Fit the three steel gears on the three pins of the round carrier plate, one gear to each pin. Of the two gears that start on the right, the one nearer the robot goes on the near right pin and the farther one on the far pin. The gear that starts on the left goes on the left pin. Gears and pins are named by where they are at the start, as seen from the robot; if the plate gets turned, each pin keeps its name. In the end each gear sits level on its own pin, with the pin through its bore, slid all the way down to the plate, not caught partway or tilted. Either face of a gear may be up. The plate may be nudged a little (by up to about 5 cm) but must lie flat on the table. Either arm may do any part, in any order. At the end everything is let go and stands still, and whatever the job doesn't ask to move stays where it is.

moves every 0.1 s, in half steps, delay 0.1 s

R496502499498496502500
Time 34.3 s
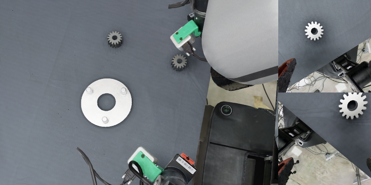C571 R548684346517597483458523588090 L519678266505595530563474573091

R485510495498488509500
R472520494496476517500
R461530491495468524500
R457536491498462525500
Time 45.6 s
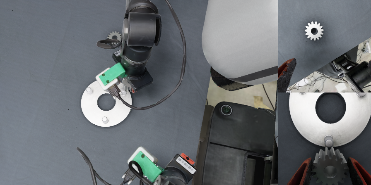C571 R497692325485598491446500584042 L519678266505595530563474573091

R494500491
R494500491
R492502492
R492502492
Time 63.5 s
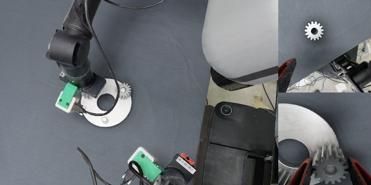C571 R470700323500600498412501548042 L519678266505595530563474573091

R500508498
R500508498
R500504498
hold
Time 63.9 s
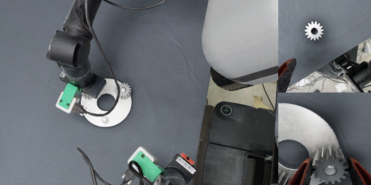C571 R470701323500600498412501548042 L519678266505595530563474573091

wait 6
R500502500498502502523
R500502500498502502523
R504502501500500498516
R504502501
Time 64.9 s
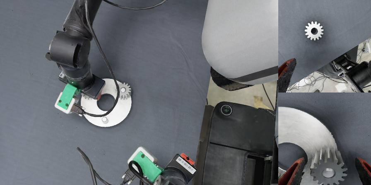C571 R469701322498600497412500548062 L519678266505595530563474573091

hold
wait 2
R500480502
R500458502
R510434535
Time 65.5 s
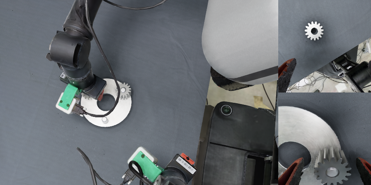C571 R470700322500600496412502548064 L519678266505595530563474573091

R520420569
R524418597
R524418605503504503500
R526418603503504503500
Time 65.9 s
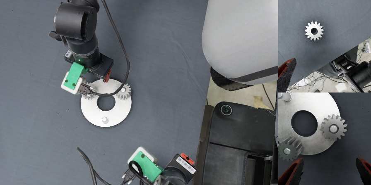C571 R476686332500600495412502547064 L519678266505595530563474573091

R527418600
R527418600
R527416600
R513446567
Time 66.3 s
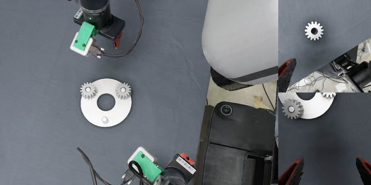C571 R483672348501600496412503547064 L519678266505595530563474573091

R500476535503504503500
R497494507
hold
hold
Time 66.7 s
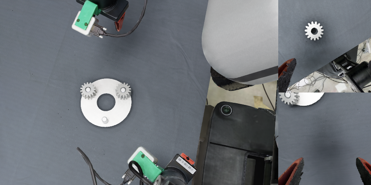C571 R484667355499600497413501549064 L519678266505595530563474573091

L498502500500502500500
L497506503501508504500
L491514506499514506500
L487522507500522508500
L484528512501528512500
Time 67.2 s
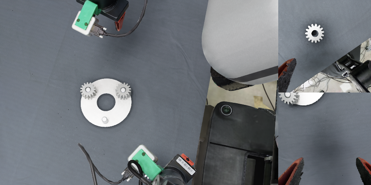C571 R484667355499600497413501549064 L518679267504596529570476567091

L486532511499530515500
L486534511497534513500
L486536511497538513500
L484538512497538515500
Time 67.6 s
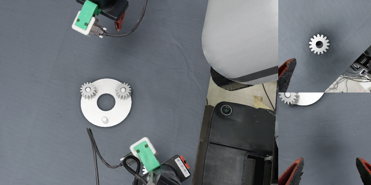C571 R484667355499600497413501549064 L514685269501596528586485548091

L488540509497534513500
L490538509497532513500
L491534506496530511500
L495528505496526509500
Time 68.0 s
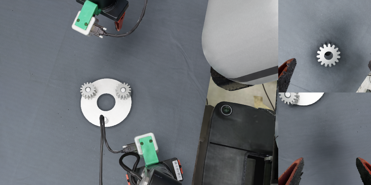C571 R484667355499600497413501549064 L511692270497597526597496524091

L497522505497518507500
L501514504498510502500
L500508502
hold
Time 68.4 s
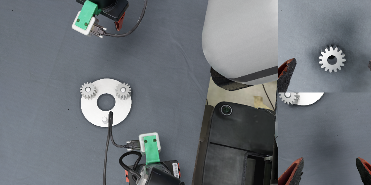C571 R484667355499600497413501549064 L510696271496597525599500514091

hold
hold
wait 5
L502512502500506500473
L503522505500512500473
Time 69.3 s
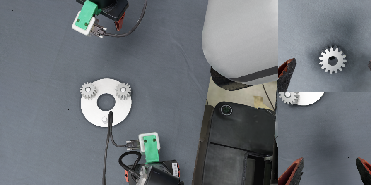C571 R484667355499600497413501549064 L510696271497597525599500512085

L503528505500512500485
L501520504500508500500
L500522500498502500495
L500526500500500500495
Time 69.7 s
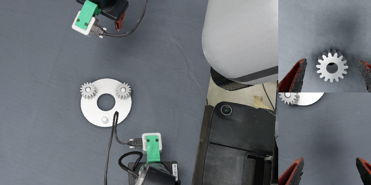C571 R484667355499600497413501549064 L510701272498597524600500505064

L502528502
L502516498500500500470
L500506498498500500470
L498500498500500500483
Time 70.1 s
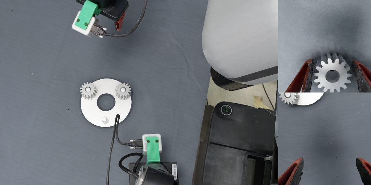C571 R484667355499600497413501549064 L511705272499597525600500504045

L498500500500500500489
L498500498500500500488
L498500498500500500488
L498488498
L498476498
L488460511
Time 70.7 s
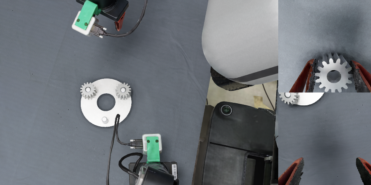C571 R484667355499600497413501549064 L511704272499597524600500505042

L471448527
L461442536
L462442540
L475462526
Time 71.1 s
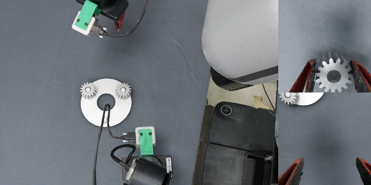C571 R484667355499600497413501549064 L507696275500597523600498505042

L487482513
L499494504
L498496502
L498496502
L498494502
L498496502
hold
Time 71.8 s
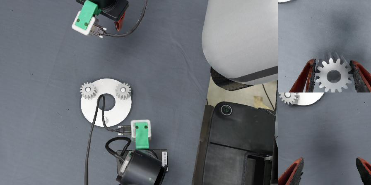C571 R484667355499600497413501549064 L504693277499597524600500504042

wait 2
L490500509500492500490
L466504528498476500490
L437506556498460502490
L419504576498450502490
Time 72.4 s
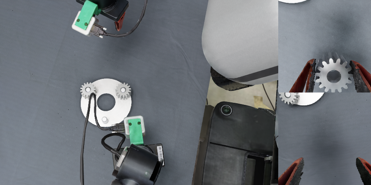C571 R484667355499600497413501549064 L500694280497597523598499517042

L417498585500448502490
L429494576503454503490
L455492553502472502490
L483496524500490500490
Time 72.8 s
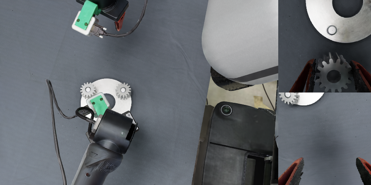C571 R484667355499600497413501549064 L485694294488597520586500551042

L495498507
hold
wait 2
L497502505
L494502512
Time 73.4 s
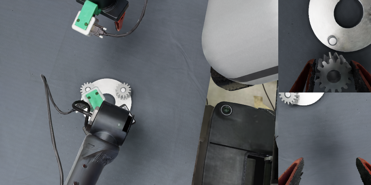C571 R484667355499600497413501549064 L484693296487597520585500553042

L493504514
L493502514
L493502514
L495502513
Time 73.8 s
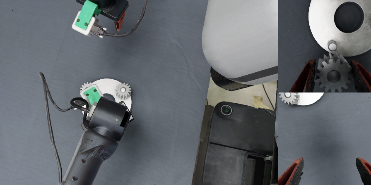C571 R484667355499600497413501549064 L483694298487597520585500553042

L494500512
L496500511
L494500510
L494502510
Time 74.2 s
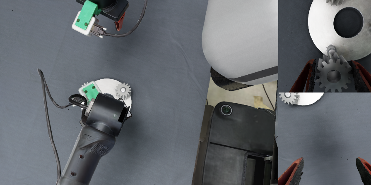C571 R484667355499600497413501549064 L482694300487597520585500553042

L494502510
L496502511
L496500511
L496500511
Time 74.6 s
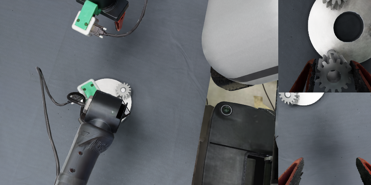C571 R484667355499600497413501549064 L481695302487597520585500553042

L494500512
L496502509
L497500507
hold
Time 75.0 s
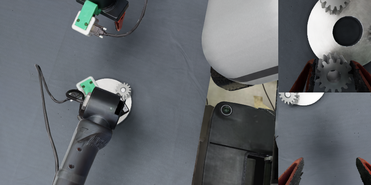C571 R484667355499600497413501549064 L480695303487597520585500553042

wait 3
L498502500
L496506501
L498510500
L500512500
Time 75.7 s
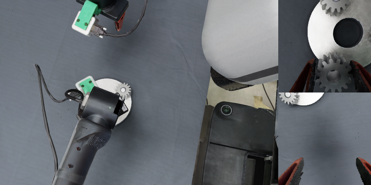C571 R484667355499600497413501549064 L480696304487597520585500553042

L502514502
L504514501
L504514499
L504516499
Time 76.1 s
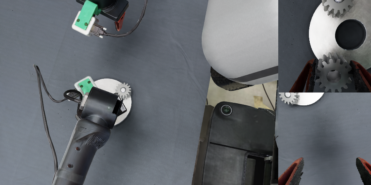C571 R484667355499600497413501549064 L479696304487597520585501553042

L504518499
L504522499
L500500500500500500490
L500500500
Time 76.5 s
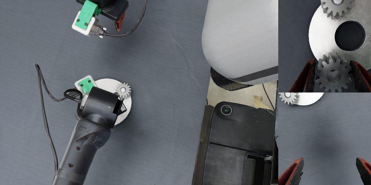C571 R484667355499600497413501549064 L479696305486597521586501552042

hold
L504506499
L504498499
L504488499
L505492497
L501496496
L505502493
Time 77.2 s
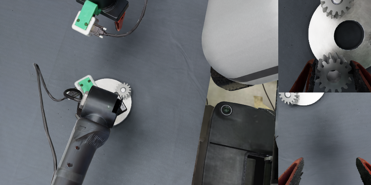C571 R484667355499600497413501549064 L479696304487597520585500552042

L504504489
L504504491
L503504493
L501504494
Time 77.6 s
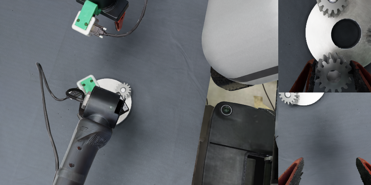C571 R484667355499600497413501549064 L480696304487597521586500551042

L499502494
L499502494
L499502494
L501502494
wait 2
